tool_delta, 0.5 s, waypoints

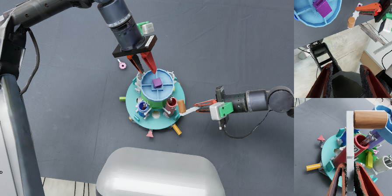R 164 811 191, -87 49 1, -22 -41 89, 8. L -1 642 249, 42 75 -51, 84 -54 -9, 31. Camera 1027, 0 96 26, 100 0 0

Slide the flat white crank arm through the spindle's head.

R581595538510534459492 L500500500500500500501
